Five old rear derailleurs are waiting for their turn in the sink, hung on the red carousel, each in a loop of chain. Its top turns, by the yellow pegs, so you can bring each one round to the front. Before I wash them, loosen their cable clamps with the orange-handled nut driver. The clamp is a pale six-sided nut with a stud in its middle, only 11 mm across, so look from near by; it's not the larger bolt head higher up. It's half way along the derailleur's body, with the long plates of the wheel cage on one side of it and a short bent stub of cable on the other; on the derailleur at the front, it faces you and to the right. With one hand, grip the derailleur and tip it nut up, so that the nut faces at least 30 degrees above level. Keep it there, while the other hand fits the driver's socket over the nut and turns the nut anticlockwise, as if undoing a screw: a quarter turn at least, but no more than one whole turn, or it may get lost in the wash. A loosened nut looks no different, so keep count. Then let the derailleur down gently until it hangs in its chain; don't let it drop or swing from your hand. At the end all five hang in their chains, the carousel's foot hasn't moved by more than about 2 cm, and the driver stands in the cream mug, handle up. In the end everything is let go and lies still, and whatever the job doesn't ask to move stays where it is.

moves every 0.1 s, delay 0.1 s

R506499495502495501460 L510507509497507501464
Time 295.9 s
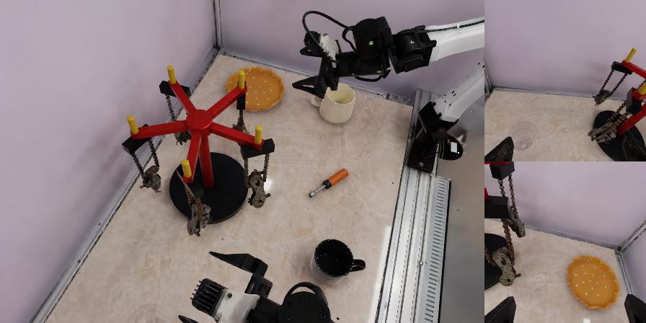C557 R536653416415538537530476592094 L483638281416527547541474587095

R511498490504490502460 L520515519494513501464
R512497489504489503467 L521516519494514501476
R514488486504486506492 L526518524492518503500
R513482484505484508495 L528517526492519504500
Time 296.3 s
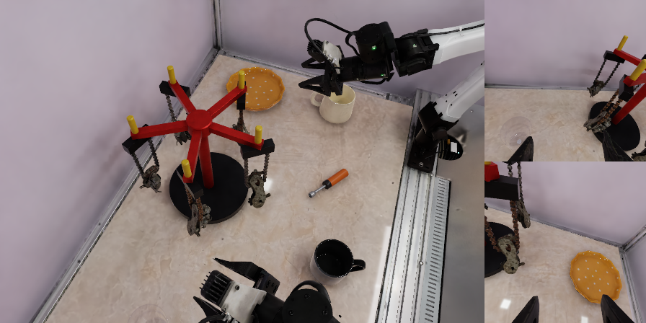C557 R539657415414539532523473594051 L487642285421529553548477585059

R510484486504486507500 L525514523493517504500
R511485485505485507500 L527514526493519505500
R512485483506484507500 L527513526493520506500
R511488485505486507500 L524511523494518505500
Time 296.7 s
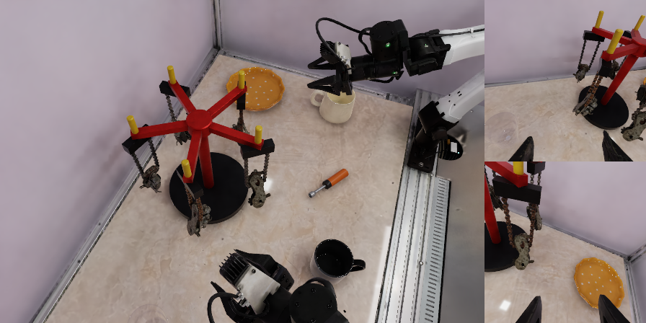C557 R543655411409535523512471595048 L494649292430534563562484577059

R512487484505485507500 L527513525494519505500
R512486483505484508500 L528514527494520505500
R510488485505486507500 L525514525494518505500
R513487483505484507500 L526517527493520505500
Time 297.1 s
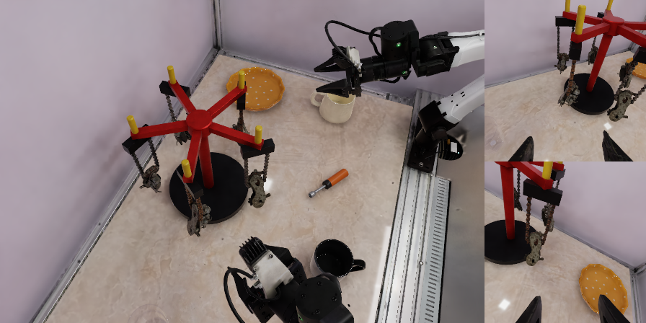C557 R547655408406532512501467594048 L502653298441537572574490566059

R514486482506483507500 L528516528493521505500
R512488484505485506500 L524513524495518505500
R513489483505484506500 L528516526494520505500
R514492481506483505500 L529517527494521505500
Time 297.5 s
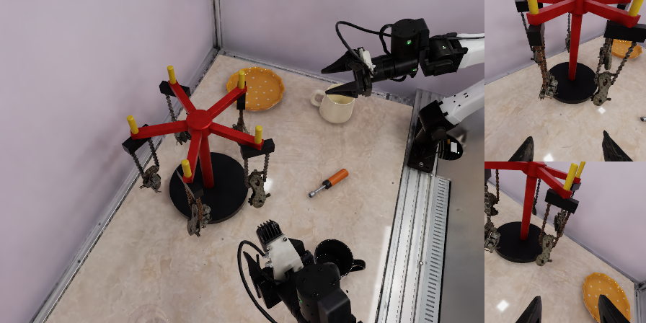C557 R551653405404528501490463592048 L509659305454543578585496553059

R513495484505485504500 L525513524495518505500
R515495482506484505500 L528515526495520505500
R517495481506482504500 L529514526495521505500
R515497483505485503500 L525509523497518505500
